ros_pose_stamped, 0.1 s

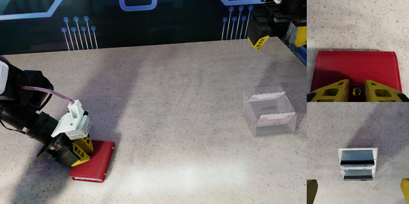R 388 -318 198, 13 0 -99, 3 -100 0, 95. L 243 141 30, -13 -69 -71, -98 18 0, 20. Camera -125 -4 495, 75 -3 -66, -7 -100 -4
right_pose: {position: {x: 0.3877, y: -0.3183, z: 0.1978}, orientation: {x: -0.998, y: -0.017, z: -0.067, w: 0.001}}
right_gripper: {position: 0.0949}
left_pose: {position: {x: 0.2434, y: 0.1414, z: 0.0301}, orientation: {x: 0.593, y: -0.710, z: 0.242, w: 0.292}}
left_gripper: {position: 0.0201}

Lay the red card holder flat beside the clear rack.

right_gripper: {position: 0.0958}
left_pose: {position: {x: 0.2398, y: 0.1425, z: 0.0371}, orientation: {x: 0.596, y: -0.708, z: 0.234, w: 0.298}}
left_gripper: {position: 0.0000}
